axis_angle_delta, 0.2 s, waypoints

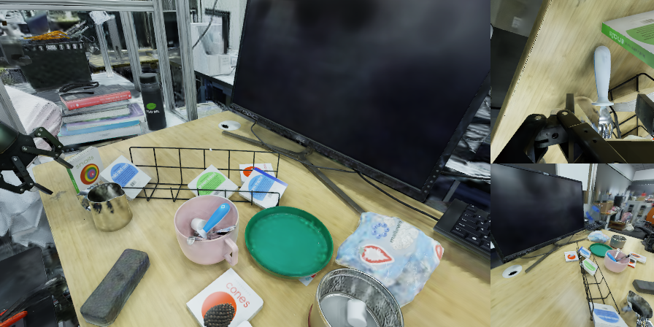R 269 308 97, 50 -8 -86, 79 46 41, 64. Camera 286 -305 447, 55 62 -55, 76 -65 3

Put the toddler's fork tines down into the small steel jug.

position: 2.0 -0.5 -2.0; rotation: -0.25 -0.91 0.34 7.3; gripper: 3.9
